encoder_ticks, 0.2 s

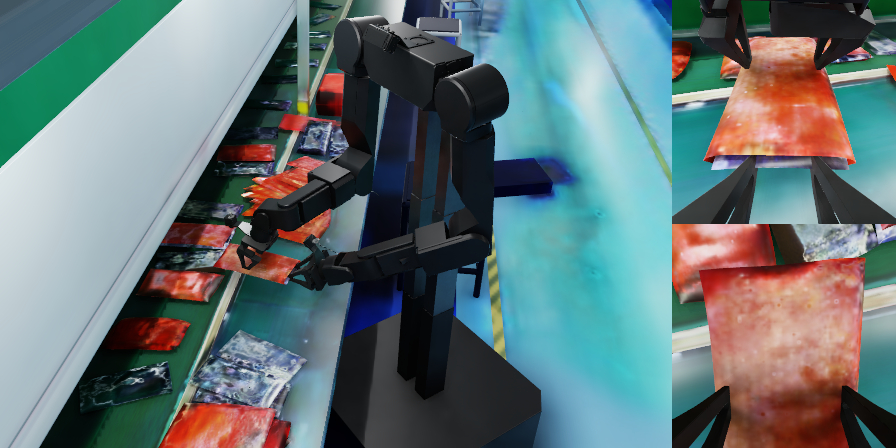R joints -5 -3 15 -83 -6 -68 64, 465 -203 83, 20 -25 -95, -80 -60 -2, 78. L joints -6 -1 -36 72 -9 -15 2, 389 -104 70, 55 -75 -38, -80 -60 0, 41. Torso joints 0. Base. Camera 1081 1181 1225, -44 -70 -56, -84 54 0
1990,2018,2215,1109,1981,1277,2778,78,1978,2034,1642,2870,1941,1873,2073,41,0,0,0,2048

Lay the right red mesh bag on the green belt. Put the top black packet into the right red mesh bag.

1990,2018,2215,1109,1981,1277,2778,36,1978,2034,1642,2870,1941,1873,2073,41,0,-4,-10,2048
